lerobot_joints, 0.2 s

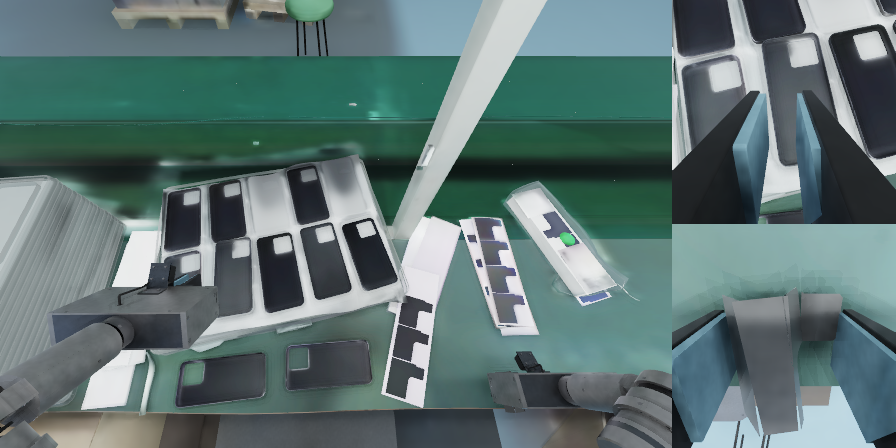R joints 115 -71 59 105 31 -116 -143, 299 -422 22, 1 0 -100, 1 -100 0, 47. L joints -112 -108 155 -110 23 118 -53, 446 157 182, 59 0 -81, 1 -100 0, 13. Camera 316 -82 625, 48 0 -87, 0 -100 1
{"right_j1.pos": 115.2, "right_j2.pos": -71.1, "right_j3.pos": 59.5, "right_j4.pos": 105.0, "right_j5.pos": 30.9, "right_j6.pos": -115.5, "right_j7.pos": -142.7, "right_grip.pos": 57, "left_j1.pos": -112.5, "left_j2.pos": -107.8, "left_j3.pos": 154.5, "left_j4.pos": -109.6, "left_j5.pos": 22.8, "left_j6.pos": 117.8, "left_j7.pos": -53.3, "left_grip.pos": 16}

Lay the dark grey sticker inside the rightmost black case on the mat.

{"right_j1.pos": 117.3, "right_j2.pos": -71.3, "right_j3.pos": 60.0, "right_j4.pos": 105.9, "right_j5.pos": 32.4, "right_j6.pos": -118.3, "right_j7.pos": -141.9, "right_grip.pos": 51, "left_j1.pos": -112.5, "left_j2.pos": -107.8, "left_j3.pos": 154.5, "left_j4.pos": -109.6, "left_j5.pos": 22.8, "left_j6.pos": 117.8, "left_j7.pos": -53.3, "left_grip.pos": 15}
